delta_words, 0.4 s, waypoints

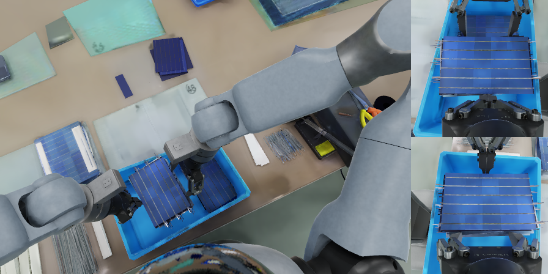R -71 802 209, -31 94 -17, -50 0 86, 81. L -172 799 151, 30 94 17, 51 0 -86, 2. Camera 944, 0 92 40, 100 0 0

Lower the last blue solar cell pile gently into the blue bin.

R left 9 down 6 near 10 tipnear 1 ccw 1 tipleft 1 close 1 L right 11 down 5 away 5 tipaway 1 tipright 1 open 1
